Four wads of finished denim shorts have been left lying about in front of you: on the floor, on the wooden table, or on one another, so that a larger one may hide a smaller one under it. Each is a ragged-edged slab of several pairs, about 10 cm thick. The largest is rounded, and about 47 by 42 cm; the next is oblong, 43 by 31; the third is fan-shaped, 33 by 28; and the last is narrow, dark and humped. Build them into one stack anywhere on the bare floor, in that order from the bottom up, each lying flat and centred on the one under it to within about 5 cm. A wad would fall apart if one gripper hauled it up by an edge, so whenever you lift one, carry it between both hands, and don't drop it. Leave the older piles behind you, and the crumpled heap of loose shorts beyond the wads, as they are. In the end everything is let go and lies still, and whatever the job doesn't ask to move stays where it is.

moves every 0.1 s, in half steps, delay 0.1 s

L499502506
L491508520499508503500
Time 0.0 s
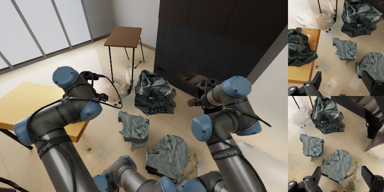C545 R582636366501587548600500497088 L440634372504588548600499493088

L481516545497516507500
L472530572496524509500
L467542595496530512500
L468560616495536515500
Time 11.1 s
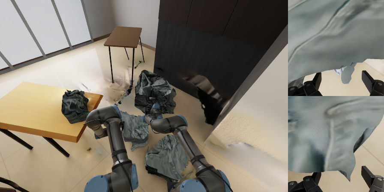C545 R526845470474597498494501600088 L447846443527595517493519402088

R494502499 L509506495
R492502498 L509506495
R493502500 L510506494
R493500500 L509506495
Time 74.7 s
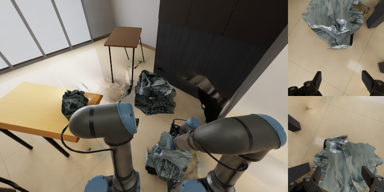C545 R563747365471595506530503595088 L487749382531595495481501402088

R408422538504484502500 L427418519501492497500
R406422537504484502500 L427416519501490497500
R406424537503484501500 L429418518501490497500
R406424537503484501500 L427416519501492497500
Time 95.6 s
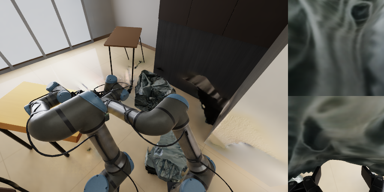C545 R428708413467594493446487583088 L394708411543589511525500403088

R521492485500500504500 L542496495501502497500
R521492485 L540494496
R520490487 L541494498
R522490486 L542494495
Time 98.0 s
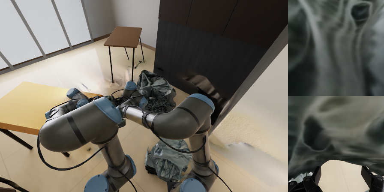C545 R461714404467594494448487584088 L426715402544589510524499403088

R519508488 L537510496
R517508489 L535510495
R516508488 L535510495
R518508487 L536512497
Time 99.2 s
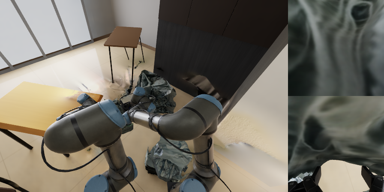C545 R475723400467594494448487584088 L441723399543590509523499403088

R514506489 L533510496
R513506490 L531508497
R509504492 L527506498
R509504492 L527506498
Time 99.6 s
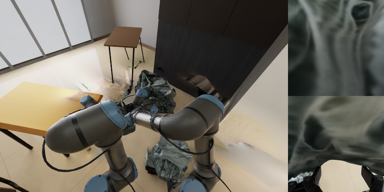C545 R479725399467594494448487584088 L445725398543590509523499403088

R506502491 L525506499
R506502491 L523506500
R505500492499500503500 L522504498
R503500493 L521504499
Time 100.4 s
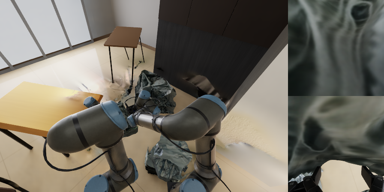C545 R484728398467594494448487585088 L450728396543590510523499403088

R499496494 L514502500
R497496495 L514500500
R497496495 L514500500
R497498495 L514500500
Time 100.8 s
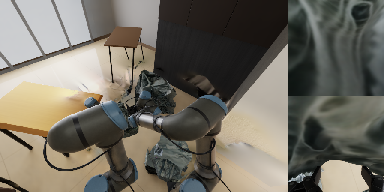C545 R485728397467594494448487585088 L451729396543590510523499403088

R497498495 L514500500
R497498495 L514500500
R497496495 L514500500
R497496495 L514500500
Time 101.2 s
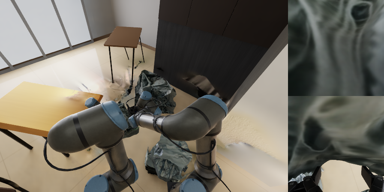C545 R486729397467594494448487585088 L452729396543590510523499403088

R497496495 L513500502
R497498495 L513500502
R497498495 L513500502
R497496495 L514500500
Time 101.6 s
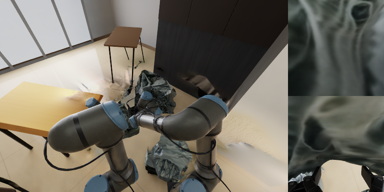C545 R487729397467594494448487585088 L453730396543590510523499403088

R497496495 L514502500
R495496496 L513500502
R492496495 L510500501
R492496495 L510498501
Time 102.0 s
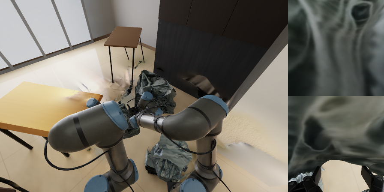C545 R488730397467594494448487585088 L454730395543590510523499403088

R492496495 L510498501
R492494495 L508496502
R491494496 L508496502
R491494496 L508496502
R491494496 L508496502
R491494496 L508496502
R501500494 L519502500
R512506493 L528508497
R520510490 L536514494503502498500
R520508490 L534514493
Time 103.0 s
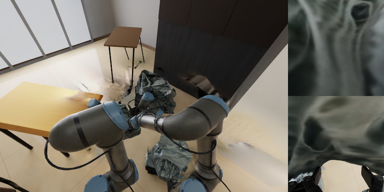C545 R490731396467594494448487585088 L456732395543590510523499403088

R518508491 L535514495
R518510491 L535514495
R520510490 L536514494
R519510488 L534512493
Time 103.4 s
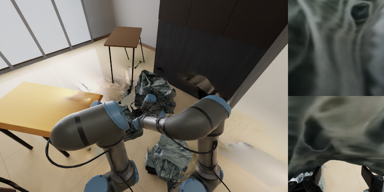C545 R495734395467594494448487585088 L461735394543590510523500403088

R520510490 L534512493
R518510491 L535512495
R520512490 L536514494
R520512490 L534514493
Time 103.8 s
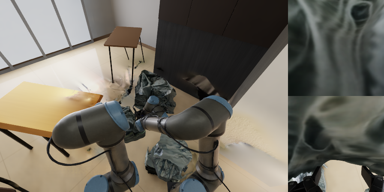C545 R499736394466594494448487585088 L465737392543589510523500403088

R520512490499500503500 L534514493
R520512490 L534512493
R520514490 L536514494
R520514490 L534512493501502497500
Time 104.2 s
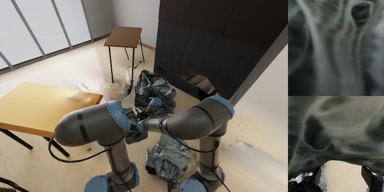C545 R505739392466594494449487585088 L470740391543589510523500403088

R520514490 L535514495
R520514490 L534512493
R521514489 L536514494
R520514490 L534512493
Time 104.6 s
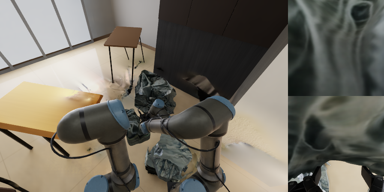C545 R510742391466594494449487585088 L475743390544589510522500402088

R520514490 L534512493
R520514490 L534512493
R521514489 L536512494
R520514490 L535512495
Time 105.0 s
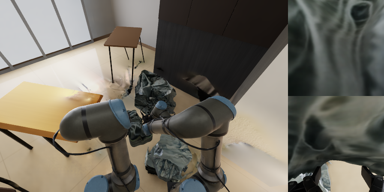C545 R514745390466594494449487585088 L480746388544589510522500402088

R520514490 L534512493
R520514490 L534512493
R521514489 L535512492
R520514490499502503500 L534512493
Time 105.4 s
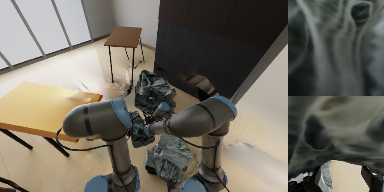C545 R519748388466594494449487585088 L485749387544589510522500402088

R520514490 L534512493
R520514490 L535512495
R523516491 L535514495
R521514489 L534512493502502499500
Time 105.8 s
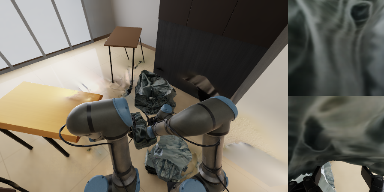C545 R524751387466594495450487585088 L490752386544589510522500402088

R521514489 L534512493
R521514489 L534512493
R520516490 L534514493
R520514490 L531512493
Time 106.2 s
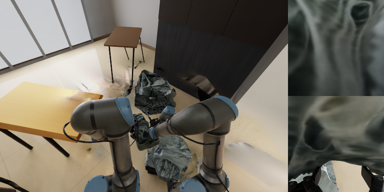C545 R529754386466594495450487585088 L495755385544589510522500402088

R520514490 L532512494
R520514490 L532512494
R521516489 L534512493
R520514490 L532512494
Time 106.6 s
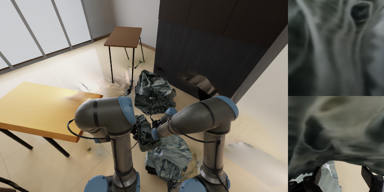C545 R534757384466594495450487585088 L500758383544589510522500402088

R521514489 L534512493
R520514490 L532512494
R521514489 L532512494499502498500
R520514490 L532512494
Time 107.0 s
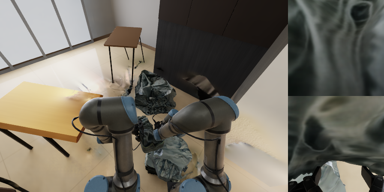C545 R538759383466594495450487585088 L504760382544589510522500402088

R520514490 L532512494
R520516490 L532510494
R521516489 L533510496
R523514491 L533510496
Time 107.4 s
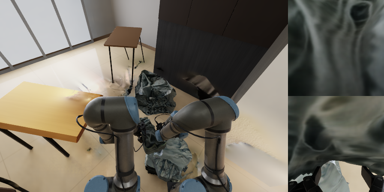C545 R544763382466594495450487585088 L510764381544589508521499402088

R520514490 L533512496
R520514490 L531512497
R521516489 L533512496
R521514489 L533510496
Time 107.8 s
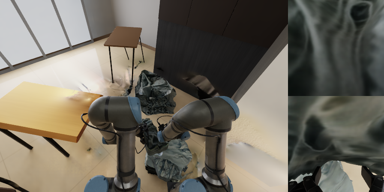C545 R549766380466594495450487585088 L515767379544589508521499402088

R521516489 L533510496
R520514490 L531510497
R521516489 L533512496
R520514490 L531510497
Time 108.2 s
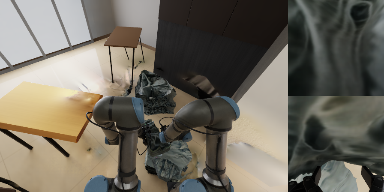C545 R554768379466594495450486585088 L520769378544589508521499402088

R521516489 L533510496503502498500
R520514490 L531510497
R521516489 L533512496
R520514490499502503500 L531510497
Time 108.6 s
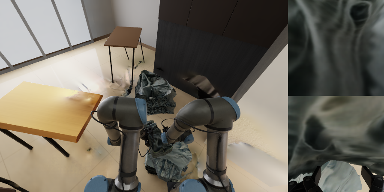C545 R559771378466594495450487585088 L524772377544589509521499402088

R521516489 L533510496
R521514489 L533510496
R523516491 L533512496
R520514490 L531510497
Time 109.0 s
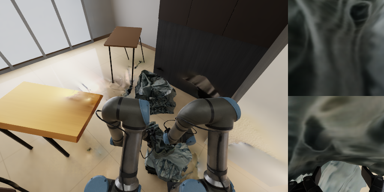C545 R563774376465594495451486586088 L529775375544589509521499402088

R521516489 L531510497
R523514491 L533510496
R524516490 L533510496
R523516491 L531510497
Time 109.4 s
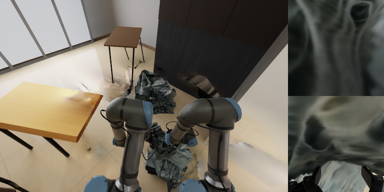C545 R568777375465594495451486586088 L534778374544589509521499402088

R520516490 L531510497
R523516491 L534510498
R523516491 L534510498502502499500
R523516491 L534510498
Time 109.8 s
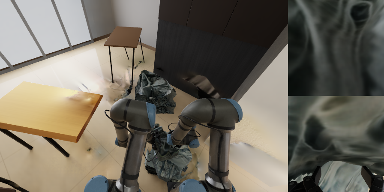C545 R573780374465594495451486586088 L539781373544589508521499402088

R521516489 L531510497
R523516491 L533510496
R523516491 L534508498
R523516491 L534508498
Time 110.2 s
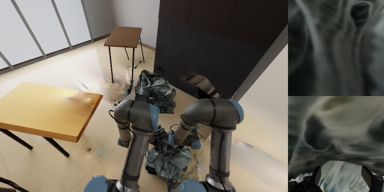C545 R578783372465594495451486586088 L544784372544589508520499402088

R521514489 L534508498
R521516489 L533510496
R521516489 L534510498
R521516489 L534510498
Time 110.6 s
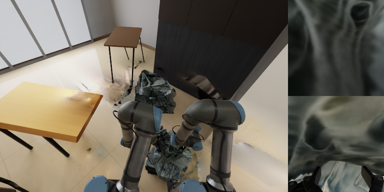C545 R583786371465594495451486586088 L549787370544590508520499402088

R523516491 L534508498
R521516489 L534508498
R523518488 L534508498
R523516488 L534508498
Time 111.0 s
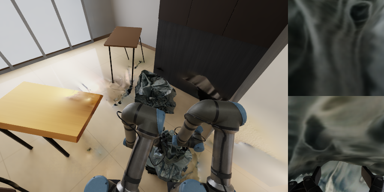C545 R588789370465594495451486586088 L554790369544590508520499402088

R521516489 L534508498
R521516489 L534508498
R521518489498502501500 L534510498502502499500
R521516489 L532508499
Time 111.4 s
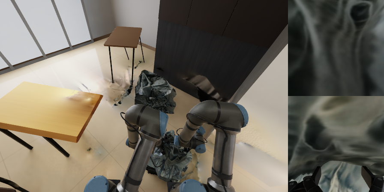C545 R592791369465594495451486586088 L558792368544590508520499402088

R513510490 L523502500
R509510492 L521502499
R509512492 L521504499
R514514492 L525508499
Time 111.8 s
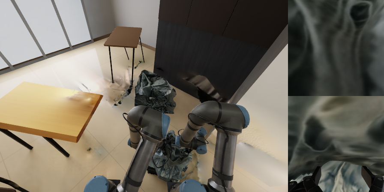C545 R596794368465594495451486586088 L562795367543590508520499402088

R511512491 L523506500
R509512492 L522504501
R509510492 L520502502
R507508493 L518500503
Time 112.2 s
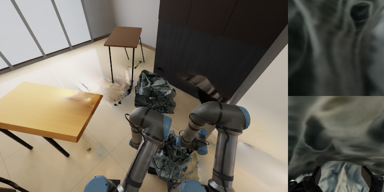C545 R599796367465594495451486586088 L565797366543590508520499402088

R505508492 L517500504
R503510493 L515500502
R503508493 L515500502
R503508493 L515498502
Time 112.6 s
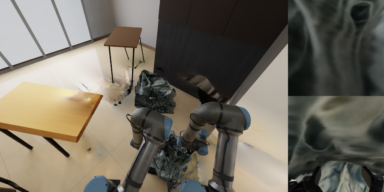C545 R600797366465594495451486586088 L566798366543590508520499402088

R503506493 L514498503
R501508494 L514498503
R501506494 L512498504
R500506493 L512498504
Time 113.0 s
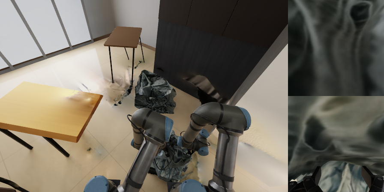C545 R602798366465594495451486586088 L568799365543590508520499402088

R501504494 L512496504
R500504496 L512496504
R499506494 L511496503
R499506494 L511496503
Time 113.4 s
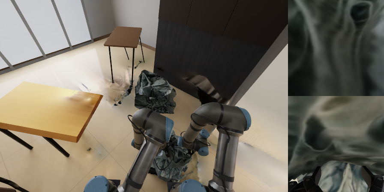C545 R602799366465594495451486586088 L568800365543590508520499402088

R499506494 L511496503
R500504496 L512496504
R501504494 L512496504
R501504494 L512496504
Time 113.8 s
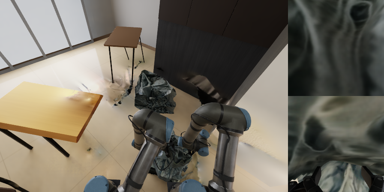C545 R603800366465594495451486586088 L569801365543590508520499402088

R499504494 L512496504
R499504494 L511498503
R497504495 L509496504
R497502495 L509494504
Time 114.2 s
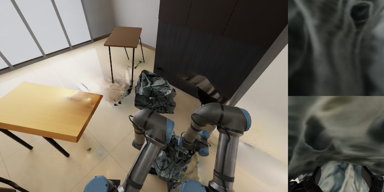C545 R604800365466594495451486586088 L570802365543590508520499402088

R495502496 L508492505
R495500496 L508492505
R495500496 L508492505
R495500496 L508492505
R495500496 L508492505
R495500496 L508492505
R495500496 L508492505
R497502495 L508494505
R498504497 L505496504
R498506497 L505498504
R498506497 L504498502
R502504499 L501498502
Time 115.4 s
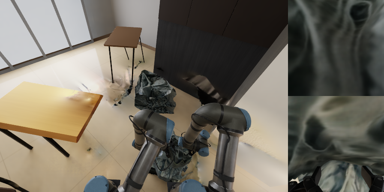C545 R604801365465594495451486586088 L570802365543590508520499402088

R507502500 L496496500
R511502503 L489496497
R517500504 L482496494
R525482506 L474480492
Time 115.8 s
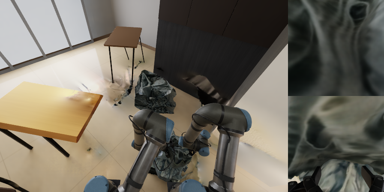C545 R605802366465594495451486586088 L569802364544589508519499402088

R532462506 L467462492
R536434508 L461434494
R535420507 L459420495
R534412505 L459414495
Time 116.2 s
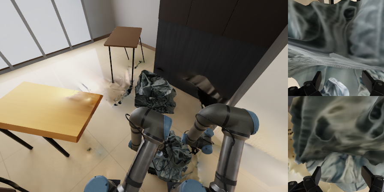C545 R611794367465593495451487586088 L562795363544589508519499402088

R533414503 L461416494
R531416504 L461420494
R532418506 L462420495
R531418504 L462420495
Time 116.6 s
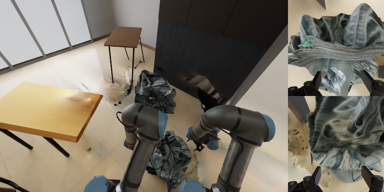C545 R616781367465593494451487586088 L556782362544589508519499402088

R533418503 L464418494
R521446503 L476448496
R511476503 L490476499
hold
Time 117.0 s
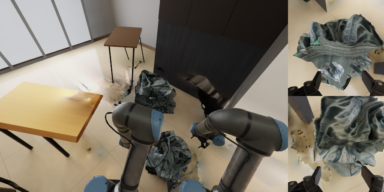C545 R621767368465593495451487586088 L550768361544589508519499402088

hold
hold
hold
hold
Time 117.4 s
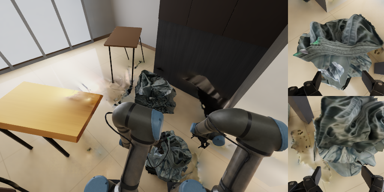C545 R621767368465593495451487586088 L549768361544589508519499402088

hold
hold
hold
hold
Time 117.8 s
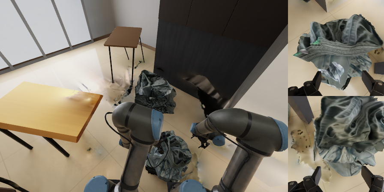C545 R621767368465593495451486586088 L549768361544589508519500402088

hold
hold
hold
hold
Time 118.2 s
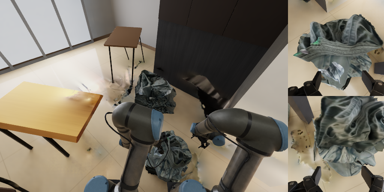C545 R621767368465593495451486586088 L549768361544589508519500402088

done
